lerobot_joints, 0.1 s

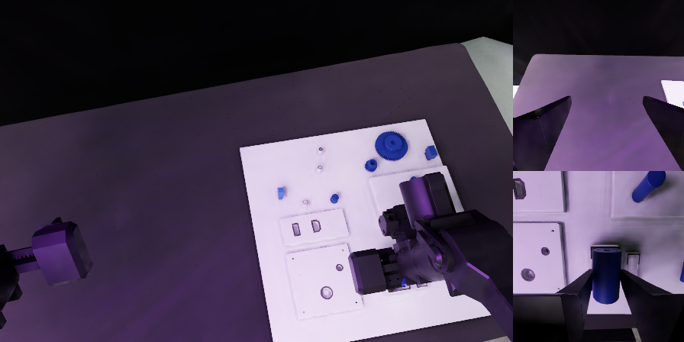R joints -2 80 48 -51 0 1, 244 -255 55, 12 0 -99, -5 -100 -1, 29. L joints 0 71 73 -45 1 -1, 353 245 267, 74 -2 -68, 0 -100 3, 86. Camera 157 -4 754, 40 -8 -91, -21 -98 -1
{"right_j1.pos": -1.5, "right_j2.pos": 80.2, "right_j3.pos": 48.5, "right_j4.pos": -51.0, "right_j5.pos": -0.2, "right_j6.pos": 1.2, "right_grip.pos": 34, "left_j1.pos": -0.1, "left_j2.pos": 71.0, "left_j3.pos": 73.2, "left_j4.pos": -44.8, "left_j5.pos": 1.2, "left_j6.pos": -1.0, "left_grip.pos": 100}

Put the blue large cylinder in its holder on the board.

{"right_j1.pos": -1.6, "right_j2.pos": 80.4, "right_j3.pos": 48.1, "right_j4.pos": -50.6, "right_j5.pos": -0.4, "right_j6.pos": 0.8, "right_grip.pos": 0, "left_j1.pos": -0.1, "left_j2.pos": 71.0, "left_j3.pos": 73.2, "left_j4.pos": -44.8, "left_j5.pos": 1.2, "left_j6.pos": -1.0, "left_grip.pos": 100}
